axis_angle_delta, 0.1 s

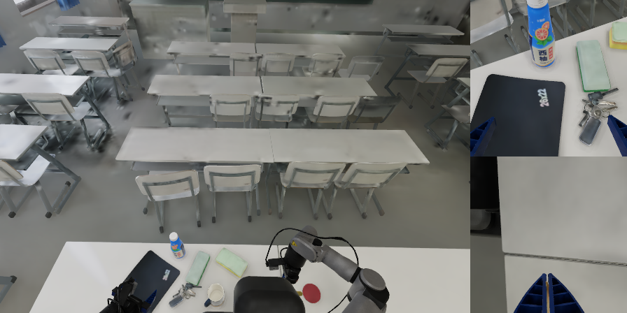R 289 -190 158, -31 21 -93, 95 1 -31, 2. L 237 418 245, 74 -30 -60, -38 -93 0, 102. Camera -65 54 1361, 69 -1 -72, 1 -100 2

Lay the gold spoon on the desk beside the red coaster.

right position: -0.5 -5.7 -2.0; rotation: -0.68 0.01 0.74 14.3; gripper: 0.0
